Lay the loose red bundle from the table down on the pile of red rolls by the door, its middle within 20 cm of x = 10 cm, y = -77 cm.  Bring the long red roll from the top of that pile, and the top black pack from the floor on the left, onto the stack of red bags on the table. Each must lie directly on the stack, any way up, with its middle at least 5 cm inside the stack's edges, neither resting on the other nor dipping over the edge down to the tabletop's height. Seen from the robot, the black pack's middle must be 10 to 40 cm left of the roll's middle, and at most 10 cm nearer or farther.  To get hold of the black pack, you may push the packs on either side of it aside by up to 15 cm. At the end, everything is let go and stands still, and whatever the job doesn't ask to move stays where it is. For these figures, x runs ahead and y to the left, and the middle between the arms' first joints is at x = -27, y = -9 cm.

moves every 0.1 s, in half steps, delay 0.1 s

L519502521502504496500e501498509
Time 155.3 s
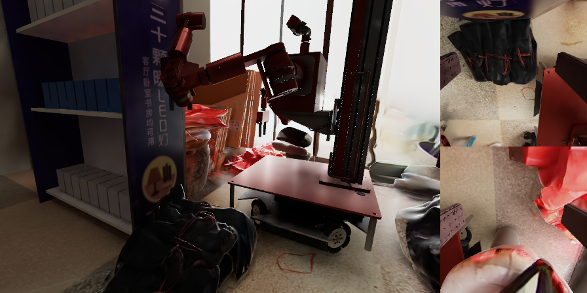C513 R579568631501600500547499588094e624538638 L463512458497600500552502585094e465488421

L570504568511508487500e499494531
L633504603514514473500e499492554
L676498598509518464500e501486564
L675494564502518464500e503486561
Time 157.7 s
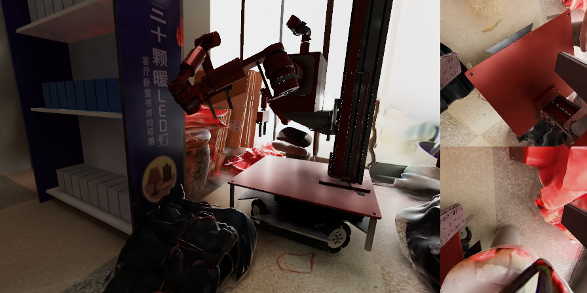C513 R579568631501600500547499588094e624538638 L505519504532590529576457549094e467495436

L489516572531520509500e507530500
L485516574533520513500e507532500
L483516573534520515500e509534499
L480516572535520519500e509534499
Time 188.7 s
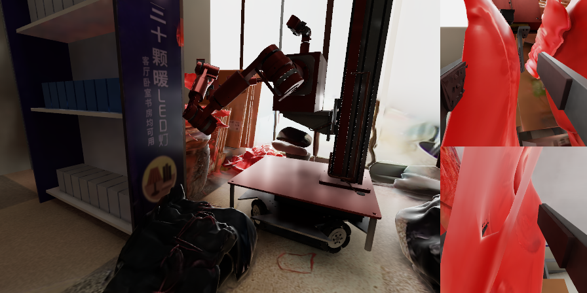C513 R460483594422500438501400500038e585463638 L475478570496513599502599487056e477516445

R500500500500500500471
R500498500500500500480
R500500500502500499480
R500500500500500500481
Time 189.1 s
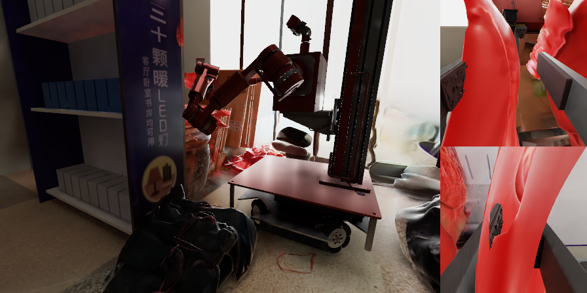C513 R460482594422500438501400500020e585463638 L475477570496512599503599488056e477516445

hold
hold
hold
hold
L500500500500500500539
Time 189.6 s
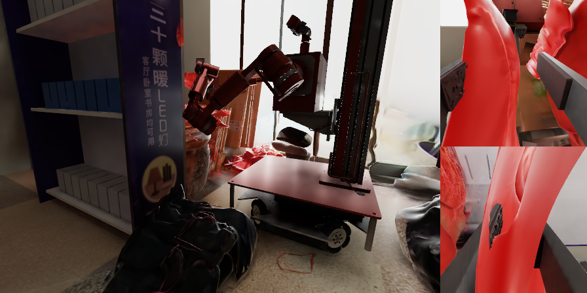C513 R460482594422499438501400500020e585463638 L475477570496512599503599488056e477516445

L500498500500500500539
L500500500500500496529
L500500500499500498509
hold
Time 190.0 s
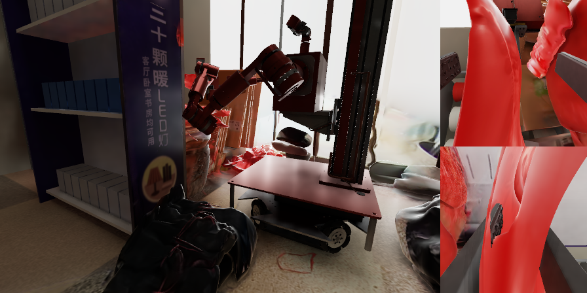C513 R460483594422500438501400499019e585463638 L475477570496513599501599487094e477516445

hold
hold
L505498488500502500500
L508496479500504500500
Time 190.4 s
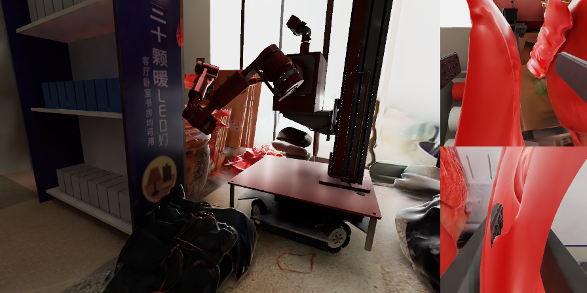C513 R460483594422500438501400499019e585463638 L475477569496513599501599487094e477515445

L509494476499504498500
L508494474500506500500
L510494473
L511496475500504500500
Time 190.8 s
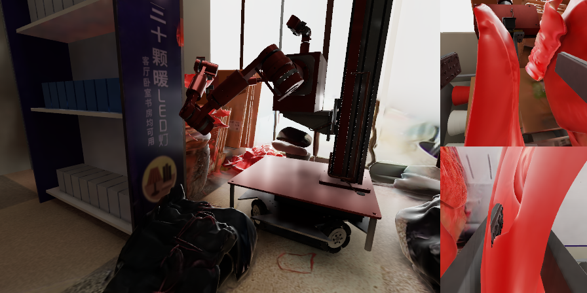C513 R460483594422500438501400499019e585463638 L478475563500513599500599487094e474514439

L510494478500506500500e484482470
L506496483e485480471
L519476458498512501500
L539454433497522499500
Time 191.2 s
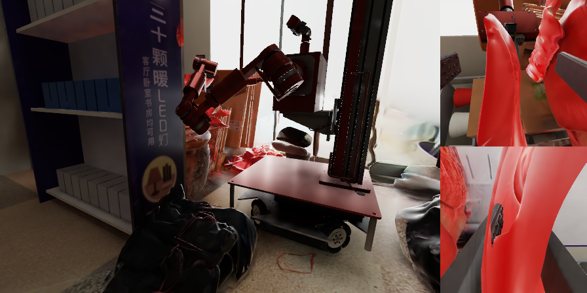C513 R460483594422500438501400499019e585463638 L480474558505513599500599487094e472512434

L521468457499512498500
L501492490
hold
hold
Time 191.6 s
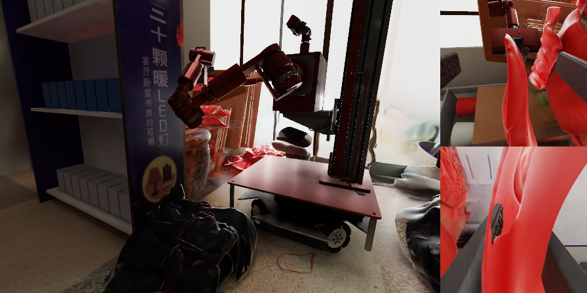C513 R460483594422500438501400499019e590459640 L483468551512513598499599487094e469505427

R531474521503514498490
R563448540504528495490
R574440547503532494490
R574440551503532494490
R575438549503532494490
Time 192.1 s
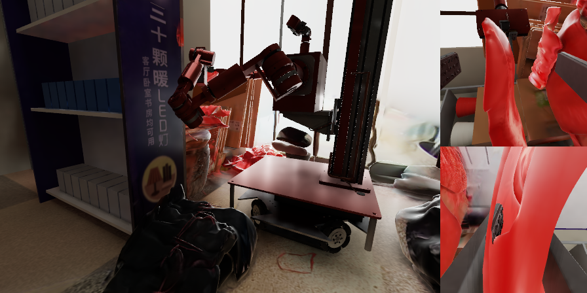C513 R475472602410505457495400498019e608446648 L483468551512513598499599487094e469505427

R576436550503532494490
R573436550503532494490
R575438544504532495490
R574434547504532495490
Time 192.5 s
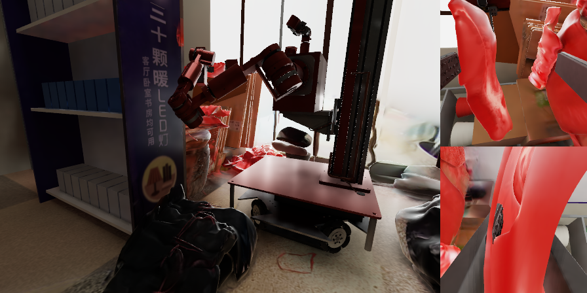C513 R491459613403511480489401497019e629431647 L483468551512513598499599487094e469505427

R574436547503532494490
R543464526505518497490
R511484503
hold
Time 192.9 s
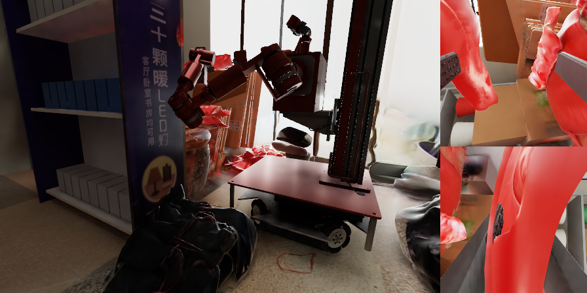C513 R500450619401514494486401497019e641421641 L483468551512513598499599487094e469505427

hold
hold
hold
R498500501498500501490e498500501
R500500500495504499490e498498497
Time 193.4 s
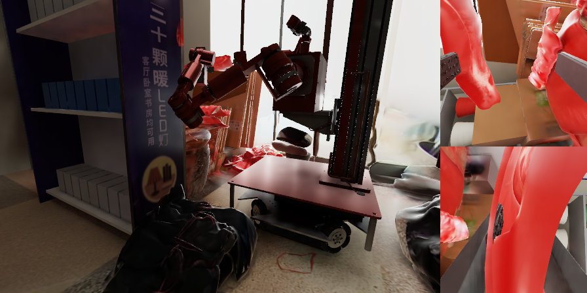C513 R500451619401514494486401498019e641420640 L483468551512513598499599487094e469505427

R502502499492510495490e498492492
R502502499490514494490e496488486
R504502500487516494490e496484481
R511506498483520491490e497482479
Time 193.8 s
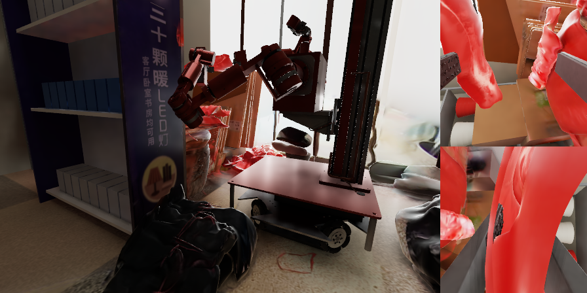C513 R501452619402518503482402507019e640418638 L483468551512513598499599487094e469505427

R517512501481524491490e496478474
R524518502481528491490e495476468
R533524504484532489490e496476465
R544528504483534487490e496474463
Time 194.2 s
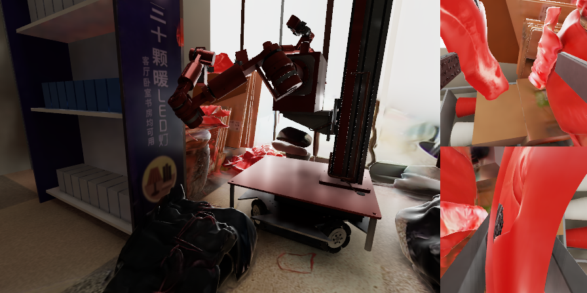C513 R505455620405527518478405523019e640414632 L483468551512513598499599487094e469505427

R557532506483538487490e499474459
R568536513487542487490e497474455
R579534516492542486490e499474454
R594532517495544487490e502476452
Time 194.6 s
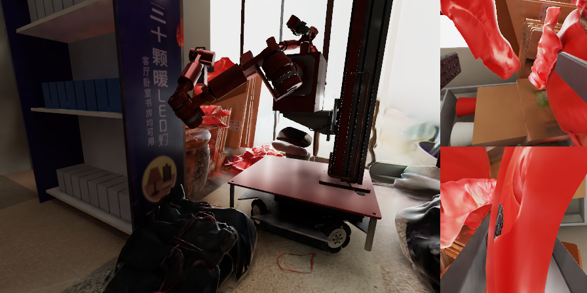C513 R521464623420542544477412541019e639408622 L483468551512513598499599487094e469505427

R604528520498546489490e501478451
R614520523504546491490e501480451
R619512525507546491490e504482451
R621502524510546494490e504484451
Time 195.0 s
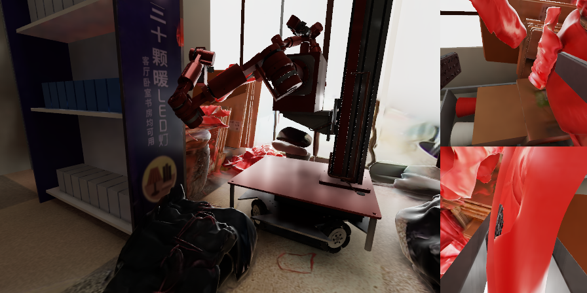C513 R547470628445548568484414548019e639403611 L483468551512513598499599487094e469505427

R622490521516544495490e504486451
R621482519519540496490e506488455
R611474516518536499490e507490461
R602468512518534499490e506492464
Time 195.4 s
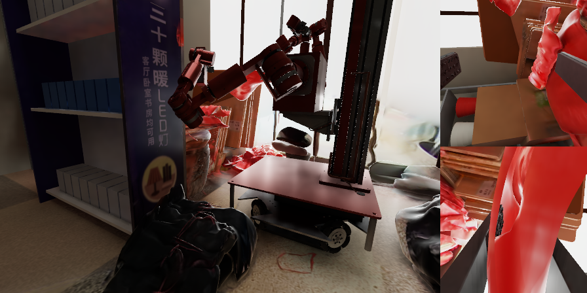C513 R574468632472541587494409540019e640401602 L483468551512513598499599487094e469505427

R591464509521530499490e503494466
R576466504520524502490e502496471
R559470502515518503490e503496477
R540476502511512503490e504498484
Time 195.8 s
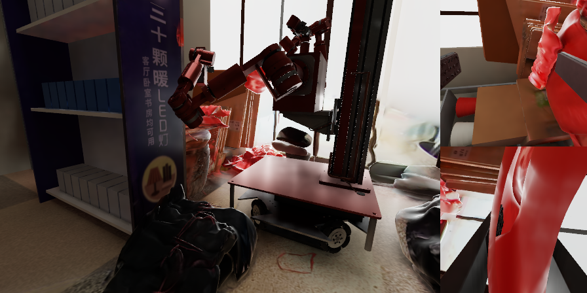C513 R592461633490529595498404529019e641400596 L483468551512513598499599487094e469505427

R522484501509506504490e501498490
R504492500505502504490e497500495
R497496502
R497496502
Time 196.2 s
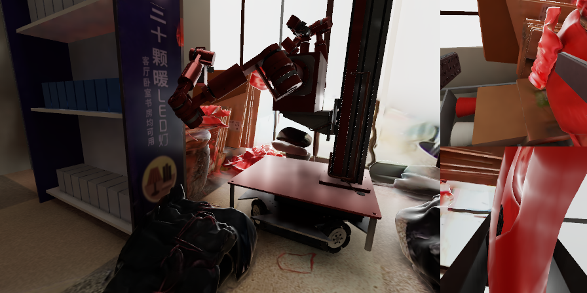C513 R595460632492526596498404526019e641399594 L483468551512513598499599487094e469505427

R497496502
R497496502
R497496502
R498496501
R497500502498502501490e497500502
R493512504496504500490e485502506
